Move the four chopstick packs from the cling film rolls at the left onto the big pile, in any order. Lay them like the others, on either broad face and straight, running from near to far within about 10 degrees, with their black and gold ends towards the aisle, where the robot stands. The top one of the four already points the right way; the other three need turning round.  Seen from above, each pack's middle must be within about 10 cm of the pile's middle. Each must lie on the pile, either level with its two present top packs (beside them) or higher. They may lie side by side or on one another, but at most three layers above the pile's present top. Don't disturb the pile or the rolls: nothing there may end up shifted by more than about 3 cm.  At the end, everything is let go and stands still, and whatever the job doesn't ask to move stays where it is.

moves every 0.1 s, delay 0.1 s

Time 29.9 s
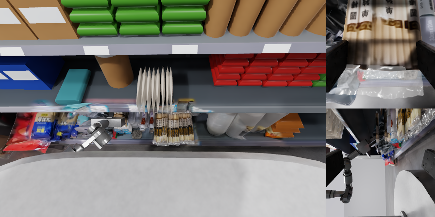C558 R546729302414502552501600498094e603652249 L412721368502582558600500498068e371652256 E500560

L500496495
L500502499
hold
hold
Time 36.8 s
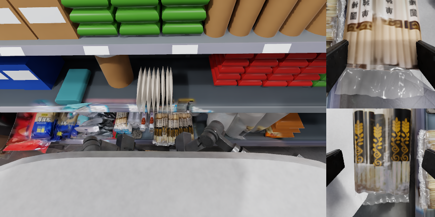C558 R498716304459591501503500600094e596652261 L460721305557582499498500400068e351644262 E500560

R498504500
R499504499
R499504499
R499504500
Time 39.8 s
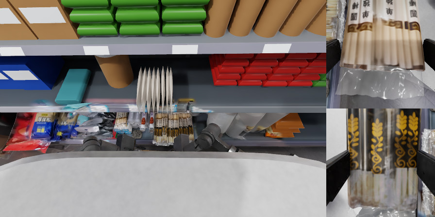C558 R496722304459591501502500600068e595652261 L458718305558582498497499400094e349643262 E500560

L478478500
L493495500e498501493
Le504504493
hold
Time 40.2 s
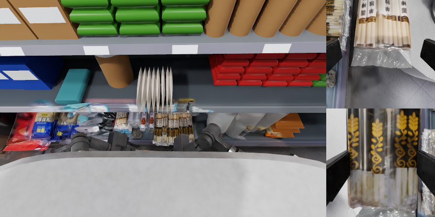C558 R496722304459591501502500600068e595652261 L452712306557582499498500400094e343640262 E500560

hold
hold
R500501503500502500490e499501499
R500503511500506500490e496501499
R499505521501511499490e491501499
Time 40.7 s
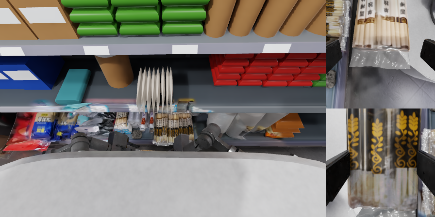C558 R497722305459591502506500600068e593652260 L452712306557582499498500400094e343640261 E500560

R499507530501517498490e486500499
R500508538501521498490e482500499
R503510543501525498490e479500498
R505511545501528498490e477499497
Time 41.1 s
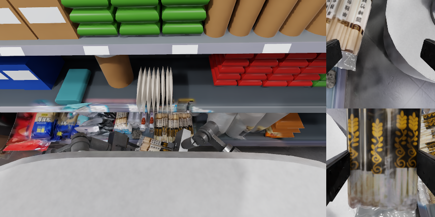C558 R498726321465592515536498593068e587652260 L452712306557582499498500400094e343640261 E500560

R507512544501530499490e474499497
R509513542501530500490e473498496
R511514538501531500490e472497496
R511514532501531500490e471496496
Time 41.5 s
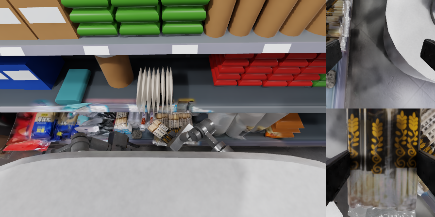C558 R503731339477592531575497567068e576651259 L452712306557582499498500400094e343640261 E500560

R511514526501529500490e471495496
R511515520501527500490e472494496
R509514514501525501490e473494495
R506513508501522502490e475494494
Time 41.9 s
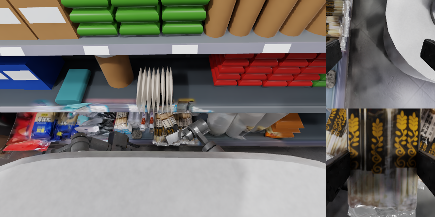C558 R508738348491592539595496530068e565649258 L452712306557582499498500400094e343640261 E500560

R503513503501519502490e477494495
R502512500501517501490e480494496
R500510498501514501490e482494497
R498508497501510501490e486495497
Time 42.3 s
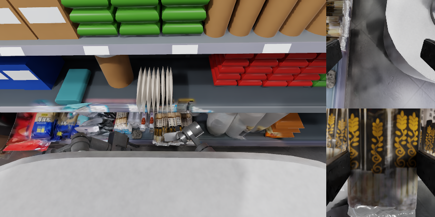C558 R510743348500591542600498504068e557647256 L452712306557582499498500400094e343640261 E500560

R498506497500507501490e490496498
R499503498500504501490e494498499
Re498500499
hold
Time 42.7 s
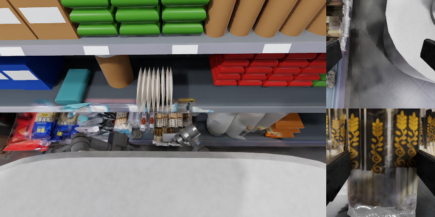C558 R509744347502591542600499498068e553645255 L452712306557582499498500400094e344640261 E500560

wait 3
L500501503500499500500e500501500
L498504511500495501500e503502499
L496507522501490502500e506504498
L493510533501486502500e510506497
L490511541501482503500e514508497
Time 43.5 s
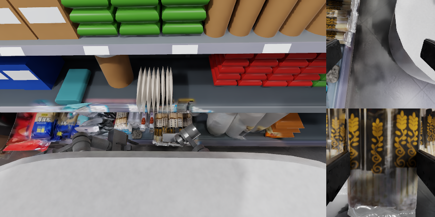C558 R509744347502591542600499498068e553645255 L451715314555583507511501401094e346642260 E500560

L487512547501478503500e517510497
L484513550501476503500e519510496
L480513552501473502500e521511496
L476513551501471502500e523511495
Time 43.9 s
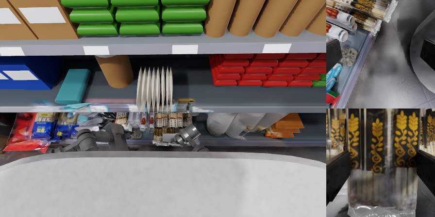C558 R509744347502591542600499498068e553645255 L444720336545585526546502411094e354646259 E500560

L473513549501471501500e524511494
L471512546502470500500e525510494
L469511540502470500500e525509494
L469511534502472499500e526509494
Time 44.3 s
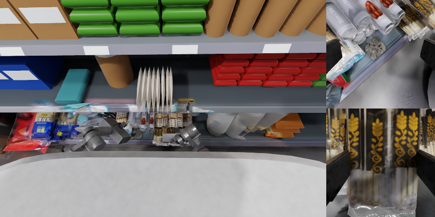C558 R509744347502591542600499498068e553645255 L432725355528585544580504441094e363650256 E500560

L469511529502473498500e526508494
L471511523501475498500e524507495
L474510517501477498500e523506496
L478509512502480498500e520505496
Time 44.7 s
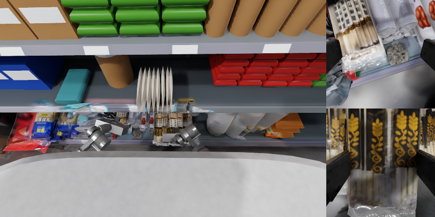C558 R509744347502591542600499498068e553645255 L419730366512583554597502475094e373652253 E500560

L481508509502483499500e517504496
L485507506501487499500e514503497
L490505503501491499500e511502498
L494503502501494499500e506501498
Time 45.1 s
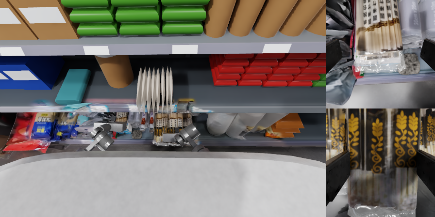C558 R509744347502591542600499498068e553645255 L413733369502582557600500495094e379654252 E500560

L498501501e502501499
hold
hold
hold
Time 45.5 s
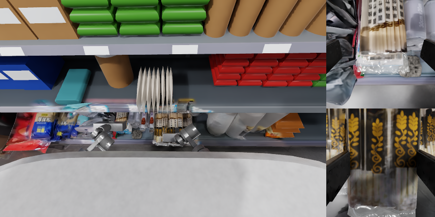C558 R509744347502591542600499498068e553645255 L412733369501582557600500498094e380654252 E500560

hold
R500504501 L500504503500500500493
R500507502 L501507505500500500493
R500507502 L502507505
R499506503 L502506506
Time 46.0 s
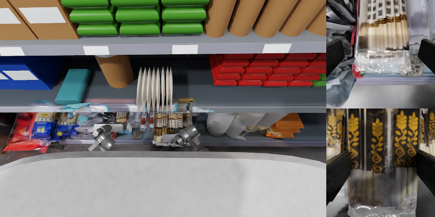C558 R509747347502591541600499497068e553645257 L413736369501582557600500498088e381654253 E500560

R500506503e505500510 L501506505
R500505502e506501510 L501505504
R500504502 L501504504
R501505502 L500504504
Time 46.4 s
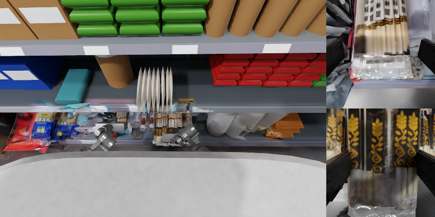C558 R509749348502591542600499497068e554645260 L413738371501582557600500498087e382654255 E500560

R500504501 L500504503
R500504501 L500504503
R500504502 L500503503
R501503502e505500507 L500503503
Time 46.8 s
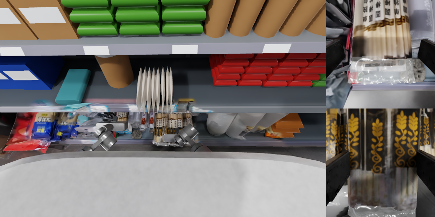C558 R509750349502591542600499497068e555645261 L413739372501582557600500498087e383653256 E500560

R500503501e505501507 L500503502
R500503501 L501503502
R501503501 L501503503
R500503501 L500503503
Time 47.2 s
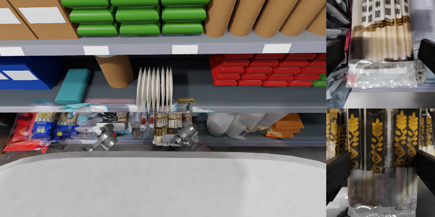C558 R509751349502591542600499497068e555644263 L413741373501582557600500498087e383653257 E500560

R500503501 L500502503
R500503501 L500503502
R500503501 L500503502
R500503501 L500503502
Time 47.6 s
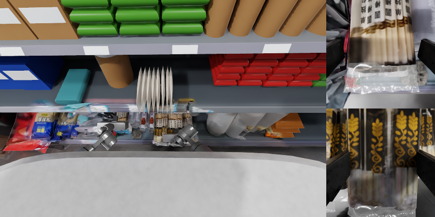C558 R509753349502591542600499497068e555644264 L413742374501582557600500498087e384653258 E500560

R500502501e504500507 L500502502
Re504501506
hold
hold
